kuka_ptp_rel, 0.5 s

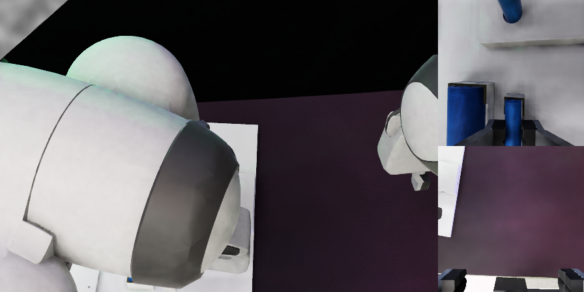R joints 0 -37 -1 -159 -1 119 45, 325 -255 303, -4 0 -100, -1 -100 0, 78. L joints -41 24 16 -144 17 164 13, 404 77 30, 4 19 -98, -18 -96 -19, 13. Camera -113 78 968, 61 -8 -79, -13 -99 0

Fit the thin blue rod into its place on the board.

L: PTP_REL {A1 -0.09, A2 -0.95, A3 0.16, A4 -0.26, A5 0.18, A6 -0.64, A7 0.03}
L: GRIP(28.5)
